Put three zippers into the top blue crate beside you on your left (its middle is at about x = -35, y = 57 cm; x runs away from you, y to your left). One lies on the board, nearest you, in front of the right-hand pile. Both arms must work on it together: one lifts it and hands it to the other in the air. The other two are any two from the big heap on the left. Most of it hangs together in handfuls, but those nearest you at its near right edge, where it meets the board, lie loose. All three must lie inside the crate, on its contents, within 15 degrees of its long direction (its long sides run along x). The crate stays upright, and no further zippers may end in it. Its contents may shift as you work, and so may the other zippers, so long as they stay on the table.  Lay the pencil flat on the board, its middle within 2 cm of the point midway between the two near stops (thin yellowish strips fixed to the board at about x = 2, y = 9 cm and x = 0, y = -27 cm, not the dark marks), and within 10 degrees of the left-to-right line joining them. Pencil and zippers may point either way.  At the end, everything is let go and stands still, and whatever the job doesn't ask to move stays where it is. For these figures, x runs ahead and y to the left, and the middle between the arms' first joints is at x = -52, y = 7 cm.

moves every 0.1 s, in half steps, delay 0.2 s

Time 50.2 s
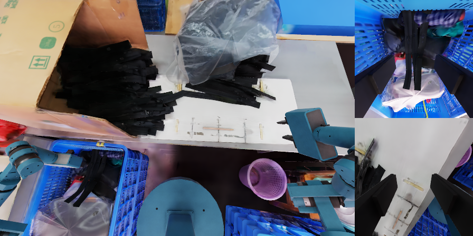C572 R600642285506595530533527409051e622632232 L372697250499599485600500492060e338638198

hold
hold
hold
hold
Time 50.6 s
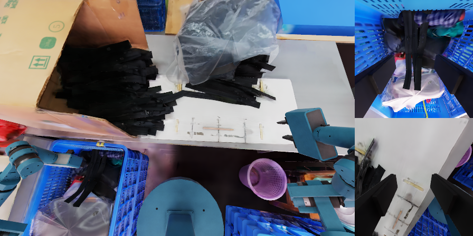C572 R600642285506595530533527409051e622632232 L371697250499599485600500493060e338638198

hold
hold
hold
hold
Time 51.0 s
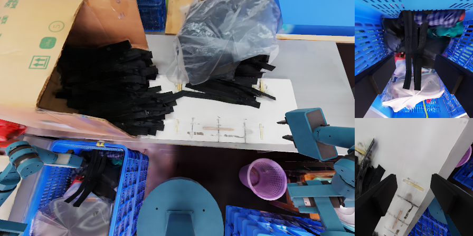C572 R600642285506595530533527409051e622632232 L371697250499599485600500493060e338638198

done
